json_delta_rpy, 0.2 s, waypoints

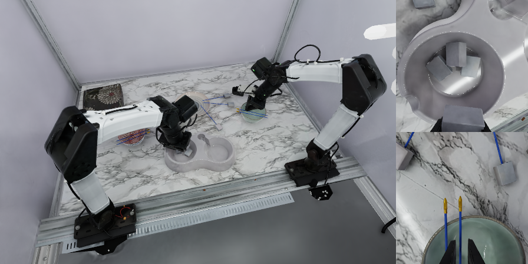R 306 -243 86, 22 30 -93, 84 -54 3, 12. L 170 100 96, 7 -15 -99, -58 -81 8, 33. Camera -263 151 768, 58 -16 -80, -27 -96 0

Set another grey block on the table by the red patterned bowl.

{"right": {"position": {"x": -0.1, "y": -0.2, "z": -0.1}, "rotation": {"roll": -0.1, "pitch": 0.0, "yaw": 0.0}, "grip": 0.12}, "left": {"position": {"x": 0.9, "y": 0.1, "z": 3.6}, "rotation": {"roll": -0.8, "pitch": -0.4, "yaw": 0.1}, "grip": 0.18}}
